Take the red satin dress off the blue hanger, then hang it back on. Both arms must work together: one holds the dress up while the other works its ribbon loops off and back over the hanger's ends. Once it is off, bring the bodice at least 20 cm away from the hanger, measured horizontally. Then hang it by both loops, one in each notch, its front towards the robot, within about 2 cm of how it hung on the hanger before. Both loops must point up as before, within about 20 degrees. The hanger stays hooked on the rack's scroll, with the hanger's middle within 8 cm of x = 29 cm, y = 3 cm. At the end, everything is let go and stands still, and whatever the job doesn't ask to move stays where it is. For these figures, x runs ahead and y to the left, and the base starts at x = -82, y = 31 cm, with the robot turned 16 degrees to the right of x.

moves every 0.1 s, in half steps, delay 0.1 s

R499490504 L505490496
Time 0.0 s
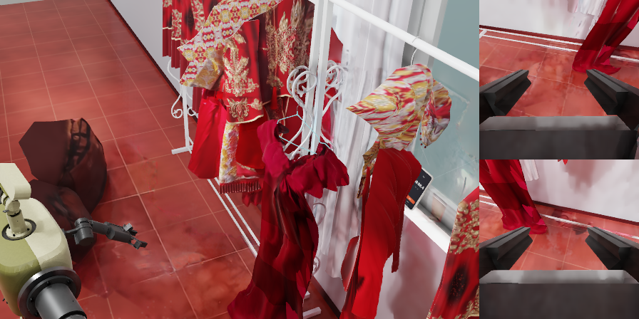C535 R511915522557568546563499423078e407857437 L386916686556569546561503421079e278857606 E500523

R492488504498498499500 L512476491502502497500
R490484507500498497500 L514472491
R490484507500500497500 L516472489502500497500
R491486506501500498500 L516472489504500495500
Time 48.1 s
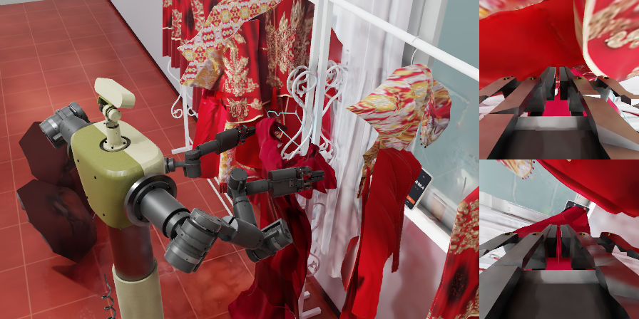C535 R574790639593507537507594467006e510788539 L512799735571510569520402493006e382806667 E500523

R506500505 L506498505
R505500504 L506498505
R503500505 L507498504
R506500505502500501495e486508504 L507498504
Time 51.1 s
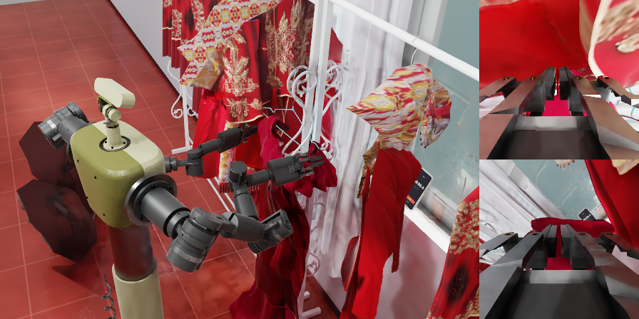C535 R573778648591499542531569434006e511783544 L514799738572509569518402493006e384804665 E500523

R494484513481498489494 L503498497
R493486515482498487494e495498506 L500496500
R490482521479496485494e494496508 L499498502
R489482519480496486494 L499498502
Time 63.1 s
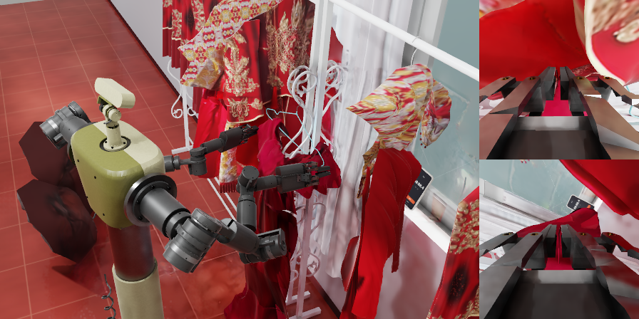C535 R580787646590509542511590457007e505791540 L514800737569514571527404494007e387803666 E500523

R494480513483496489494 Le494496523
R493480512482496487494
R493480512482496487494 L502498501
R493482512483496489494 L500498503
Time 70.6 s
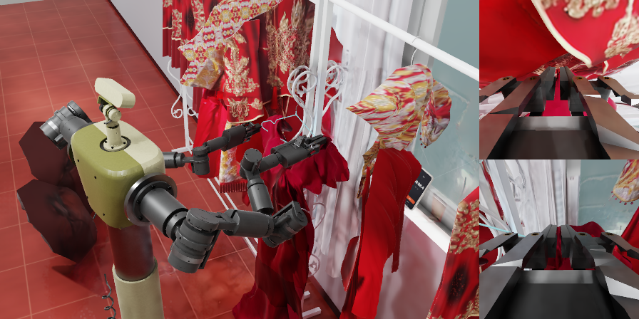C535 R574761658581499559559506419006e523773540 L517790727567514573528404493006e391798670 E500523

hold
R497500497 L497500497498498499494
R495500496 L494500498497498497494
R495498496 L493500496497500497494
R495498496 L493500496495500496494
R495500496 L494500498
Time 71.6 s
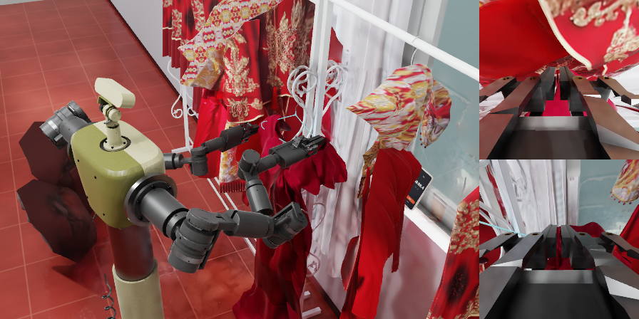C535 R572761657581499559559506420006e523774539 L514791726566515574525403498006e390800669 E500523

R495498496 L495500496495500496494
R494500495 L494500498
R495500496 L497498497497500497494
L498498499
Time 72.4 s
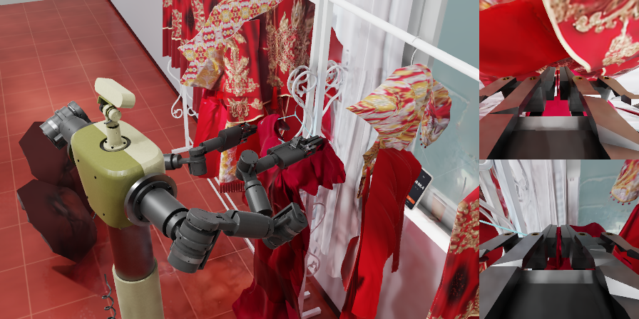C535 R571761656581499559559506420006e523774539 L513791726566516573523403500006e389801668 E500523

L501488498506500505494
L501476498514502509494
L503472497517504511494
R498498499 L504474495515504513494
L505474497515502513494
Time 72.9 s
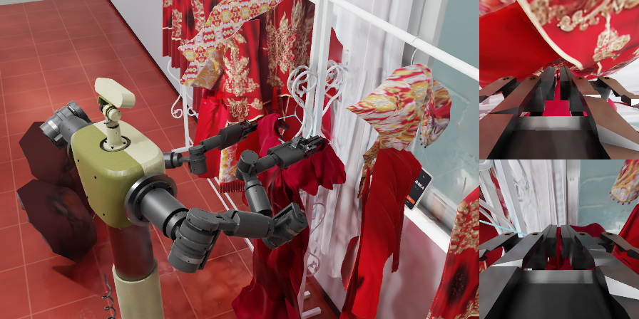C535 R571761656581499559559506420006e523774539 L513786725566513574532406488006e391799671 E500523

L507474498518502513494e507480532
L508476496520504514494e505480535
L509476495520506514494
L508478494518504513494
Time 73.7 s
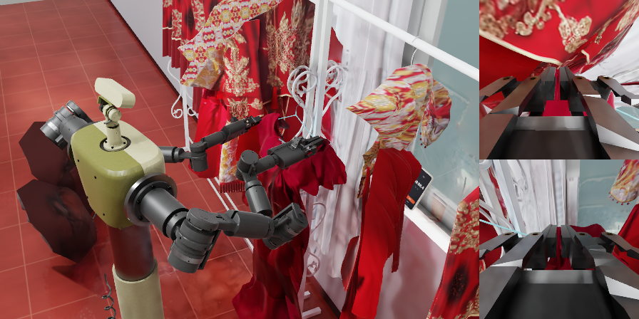C535 R571761655581499559559506419006e523774539 L517778723569508572546418466006e393794677 E500523

L508488494514502509495
L507490495509502508495
L505490497509502508495
L505492497509502508495e501504493
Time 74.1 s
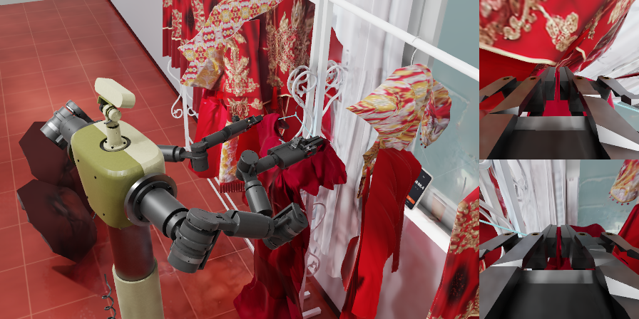C535 R571761655581499559559506419006e523774539 L518776721570506572550425457006e394793677 E500523

L507492495509502508495e499506489
L504494495508502506495
L504494495507502504495
L505494497507502504495
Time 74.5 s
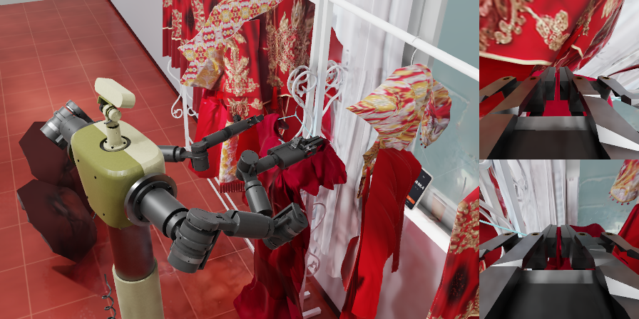C535 R571761655581499559559506419006e523774539 L519775720570505571553429453006e394793677 E500523

L503496497505502504495
L503496497506502505495
L505494497506502505495
L505494497506500505495e503502490
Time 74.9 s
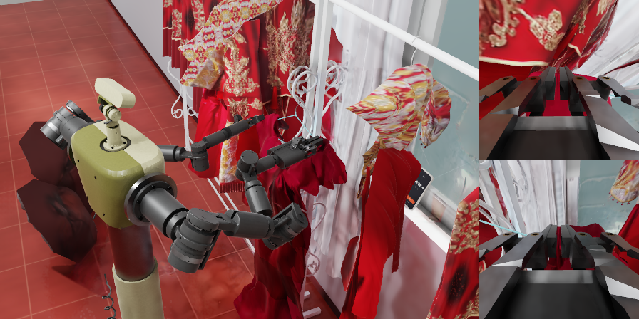C535 R571761655581499559559506419006e523774539 L520774720571504570554434449006e394793677 E500523

L503496497506500505495e502504488
L504496495506502505495
L504496495508502506495
L504494495509502505495
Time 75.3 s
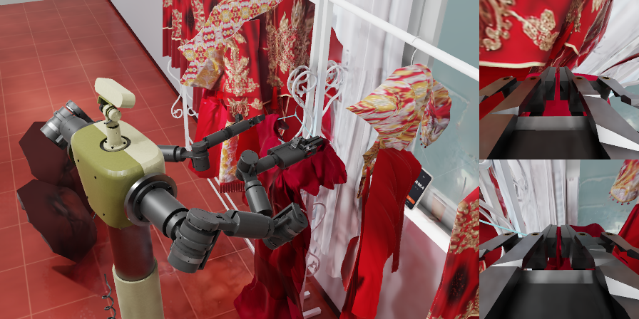C535 R571761655581499559559506419006e523774539 L521773719572504570556438445006e395793677 E500523

L504494495507502504495
L503498500
Le501504490
Le501504490
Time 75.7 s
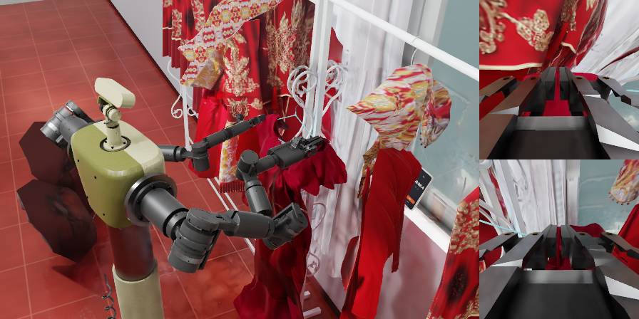C535 R571761655581499559559505419006e523774539 L521773718572503569557440443006e395792677 E500523

hold
hold
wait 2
L506494492511502509495
L513488485520504517495
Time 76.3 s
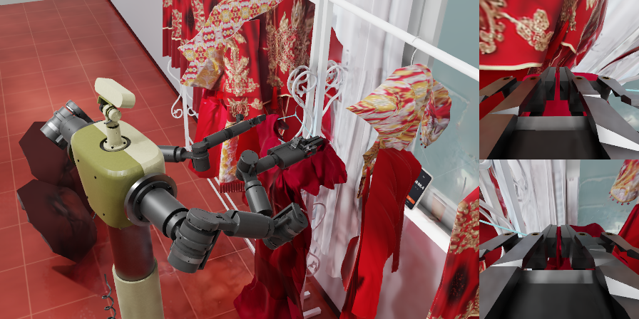C535 R571761655581499559559506419006e523774539 L522772717573502568559446440006e395792677 E500523

L518486481523506519495
L518488481524506518495
L510492488515504510495e505502488
R500502500 L510496488512502510495e503506484
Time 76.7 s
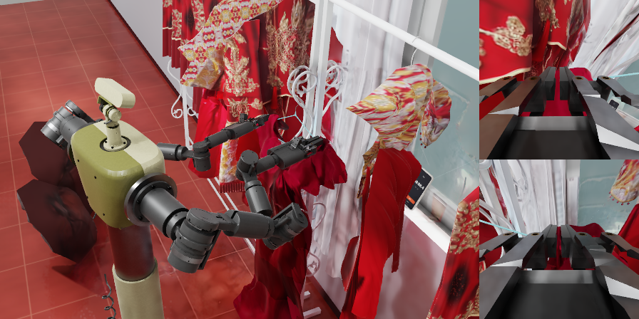C535 R571761655581499559559506420006e523774539 L525770714575501566561461431006e397790678 E500523

R499502502 L513498485518504513495
L509498489515504510495
R497504503500500497495 L509500489515502510495
R496510505 L510502488520502514495e500506487
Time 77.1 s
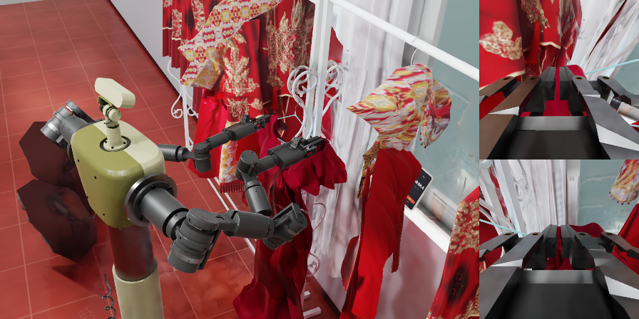C535 R571762656581498559559505419006e523775539 L528770711577499564562476425006e397791677 E500523

R496506505 L505502491514502509495e497512485
R496506505501498498495 L502506494509502505495
R495510506 L504508495513502506495
R495512506500498497495 L504508495513502506495
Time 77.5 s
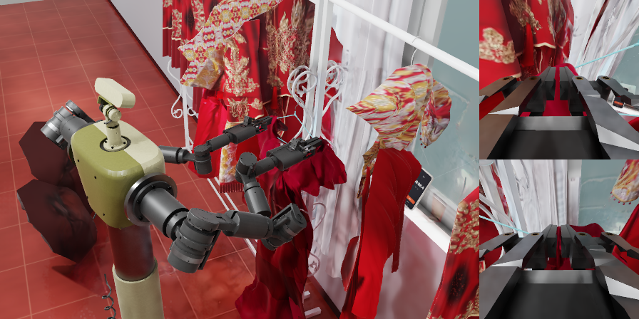C535 R570764657580497559560504420006e522775539 L529771710578498563562485423006e397792675 E500523

R496508505 L503504497509500505495e496510486
R499506504 L501504498507500504495e497512482
R499508504501500498495 L500508497506500502495
R497508503 L500508497506500502495
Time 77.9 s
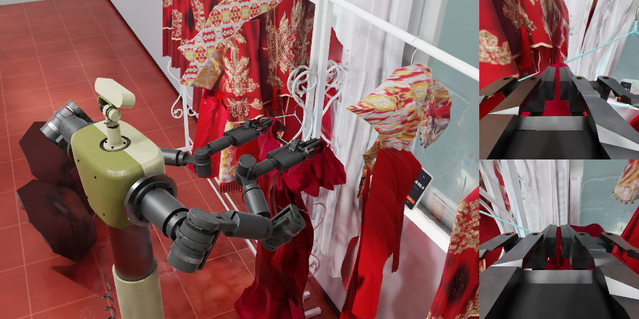C535 R570765658580496560560504420006e521776539 L529772709578496563562491422006e396793674 E500523

R497508503500498497495 L501508496506500505495
R497506503 L501504498505500504495
R499506502 L501504498
R499506502 L501506498504500501495
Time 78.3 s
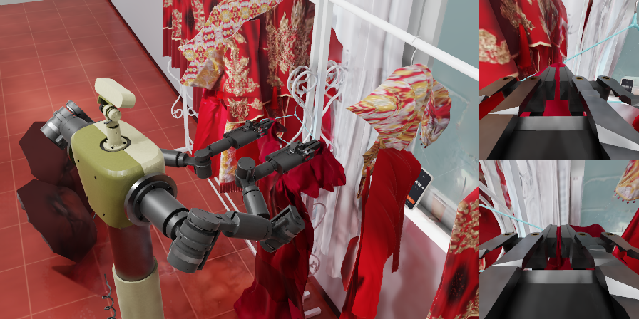C535 R569767658579495561561503421006e521777539 L529773709578495562562494422006e396793674 E500523

R499506502500500497495 L501506498e497508487
R499506502 L501506498506500502495e497508485
R500508503 L501508498
R500506503 L501506498
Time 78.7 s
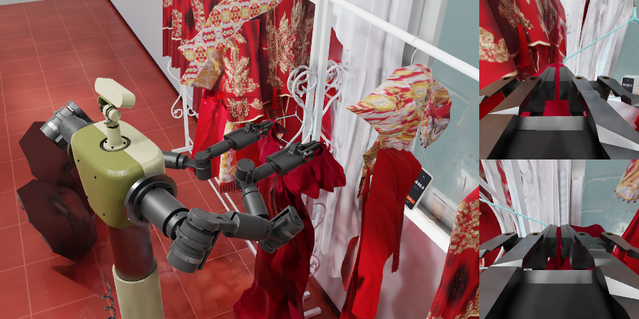C535 R569768659579494561561502421006e520778539 L530775708578494562562497421006e395794673 E500523

R499506502500498497495 L501506498503500503495
R500506500 L501506498
R500508500 L501508498503498503495
R500506500 L501508498
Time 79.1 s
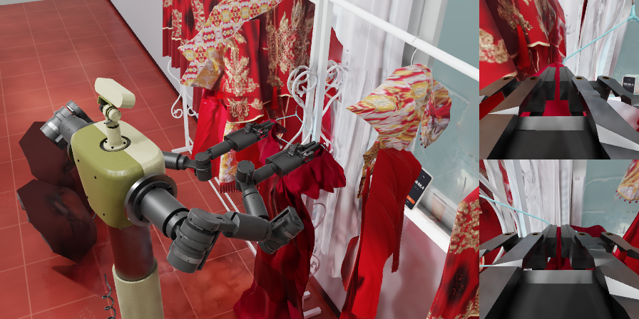C535 R569769659579493561562501421006e520778538 L530775708578493562562499422006e395794673 E500523

R499504502
hold
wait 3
R500500500498500499526 L500500500500500500526
R500500500498500499526 L500500500500500500526
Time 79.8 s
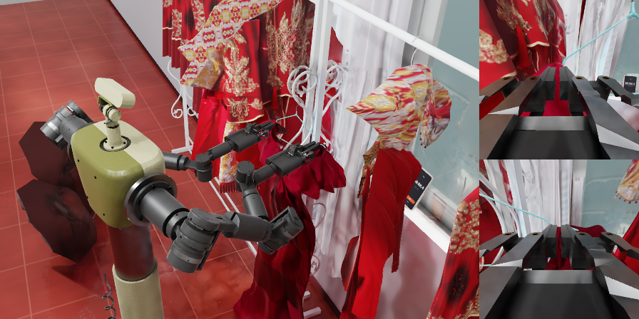C535 R569769659579493561562501421008e520779538 L530775708578493562562500422008e396794672 E500523

R500500500500500500523 L500500500500500500523
R501500498500500500506 L500498500500500500506
hold
hold
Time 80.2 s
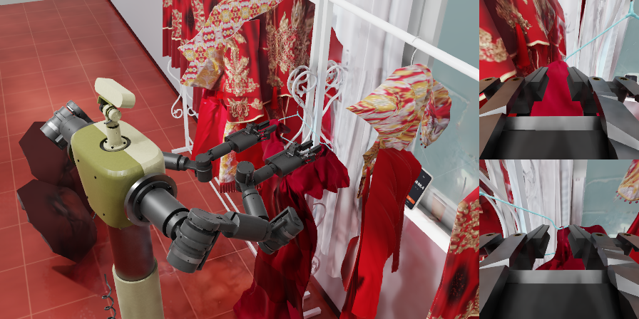C535 R569769659579493561562501421029e520779538 L530776708578493562562500422030e396794672 E500523

hold
R491500492500500500517 L491500492500500500517
R483502486500500500517 L482500485500500500517
R478502482500500500540 L478502482500500500540
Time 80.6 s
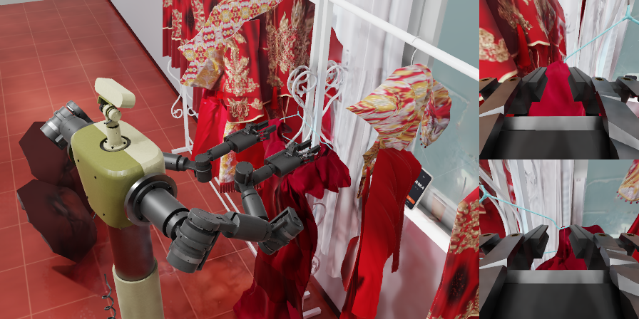C535 R566769658578493562562501422042e520779537 L528775706578493562562500422043e395795672 E500523

R478502482500500500535 L477504484500500500534
R478502482500500500525 L476504482500500500525
R478502482500500500509 L476502482500500500508e480524481
R478502482 L478502482e481524476
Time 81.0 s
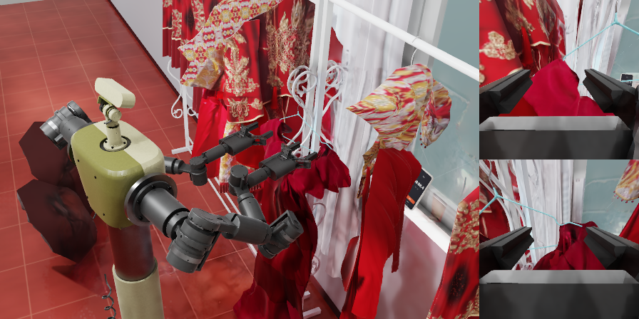C535 R562770655578493562562502422076e520781536 L523776703578493562562500422076e391799670 E500523

R483502486 L483502486
R482502487 L483502486
R480500483 L479502485
R480500483 L480502483
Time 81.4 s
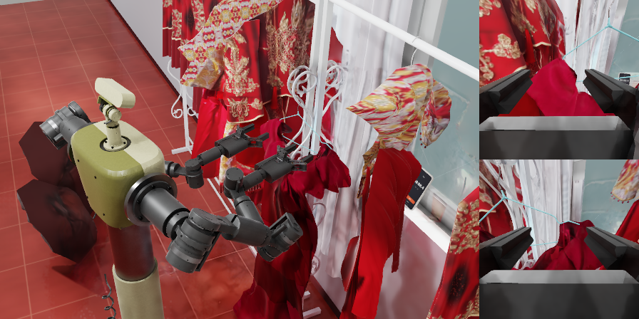C535 R557771651578493562562502422076e519783534 L519777699578493562563499422076e388803666 E500523

R482502485 L482502485
R483502486e491516492 L483502486e484516479
R485502487e491514492 L483502489e482516477
R488502490 L486502491
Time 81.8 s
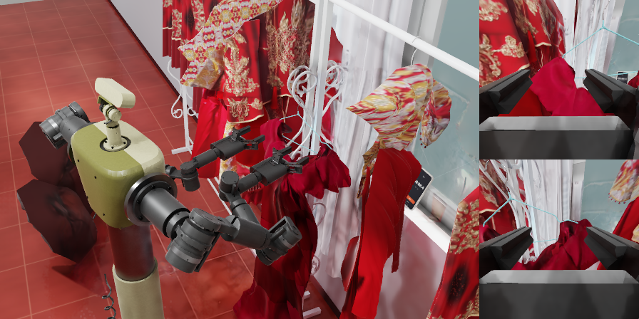C535 R553771648578493562562501422076e518785533 L515777696578493562562500422076e385805664 E500523

R489500491 L489502491
R489500491 L489502491
R489502491 L489500491
R491502492 L489500491
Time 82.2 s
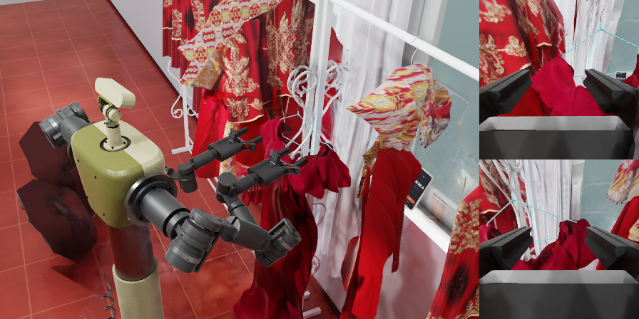C535 R552771647578493562562502422076e518786532 L513777695578494562563499422076e383807662 E500523

R492500494 L491500492e490510484
R492500494 L492500494e488510483
R492500494 L494500495
R494500495 L494502495
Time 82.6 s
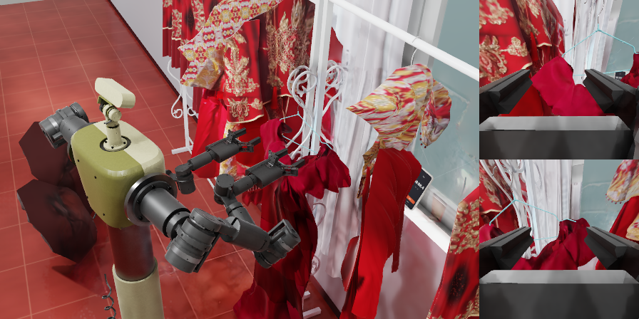C535 R550771645578493562562501422076e517787532 L511778693578494562563500422076e382808660 E500523

R494500495 L494500495
R494500495 L494500495
R494500495 L494500495
R495500496 L495500496
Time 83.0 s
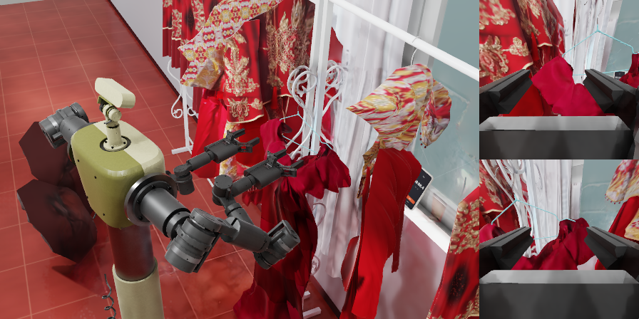C535 R549772644578493562562501422076e517788531 L510778692578494562563500422076e381809659 E500523

R495500496 L495500496
R494500495 L494500495e490506487
R494500495 L494500495e492506485
R494500495 L493500496
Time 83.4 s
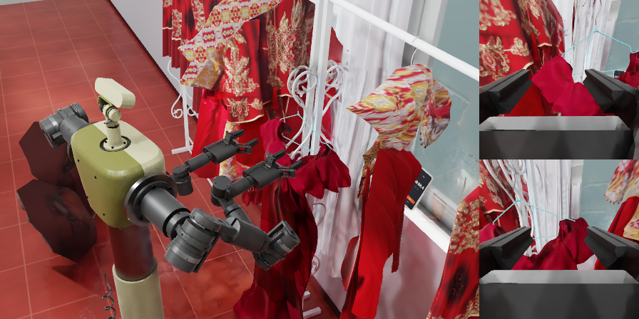C535 R547772643578493562562501422076e517788531 L509778691578494562562500422076e380809658 E500523

R494500495 L494500495
R497500497e507490504 L497500497
Re507490504
hold
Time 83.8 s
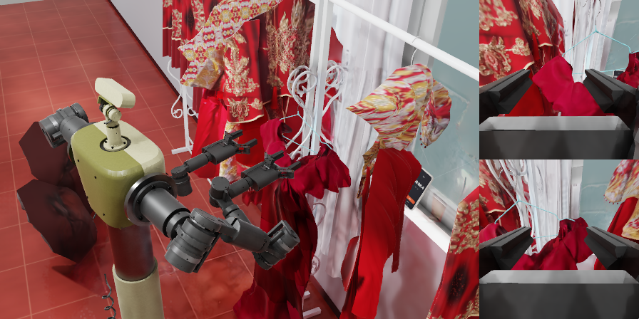C535 R546771643578492562562501422076e517788531 L508778691578494562563500422076e379810657 E500523

hold
hold
R509498508500500500460 L511498506500500500460
R520496514499500502460 L520498514499500502460
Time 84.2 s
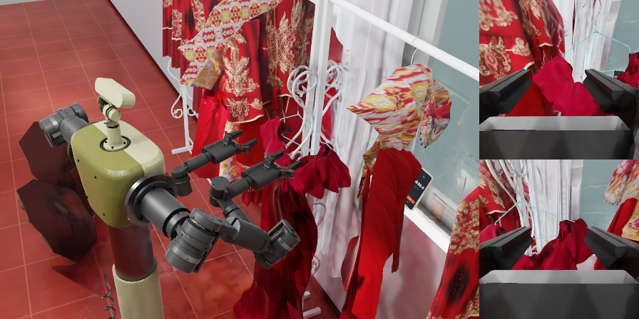C535 R547772643578493562562501422068e518787531 L509778691578494562563500422068e380809658 E500523

R524496515499500502460 L523496516499502502460
R524496515499500502479 L523496516499502502479
R524498515 L523496516
R515498510 L515496510500500500505
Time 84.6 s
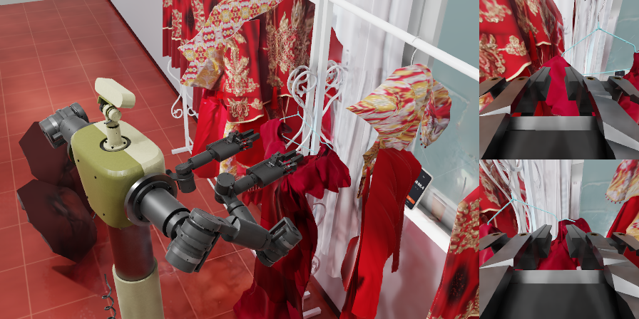C535 R552771646578494562562501422024e519785532 L514778695578495562562501421024e383808659 E500523

R515498510 L515496510
R520498514499500502500 L521496515
R524496515 L523496516499500502500
R524496515 L523496516
